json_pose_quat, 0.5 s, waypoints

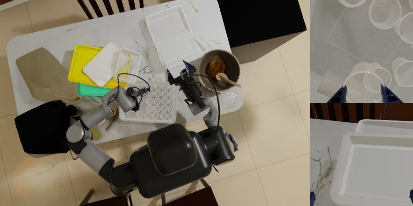R 436 -235 162, 95 12 -29, 13 -99 2, 103. L 330 66 106, -2 -16 -99, -99 -16 5, 40. Camera 185 -8 1410, 8 -3 -100, -36 -93 0
{"right": {"position": [0.436, -0.235, 0.162], "rotation": [0.031, -0.801, -0.055, -0.595], "gripper": 0.103}, "left": {"position": [0.330, 0.066, 0.106], "rotation": [0.069, 0.759, -0.646, 0.044], "gripper": 0.040}}

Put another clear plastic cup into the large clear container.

{"left": {"position": [0.343, 0.058, 0.104], "rotation": [0.032, 0.738, -0.674, 0.037], "gripper": 0.038}}
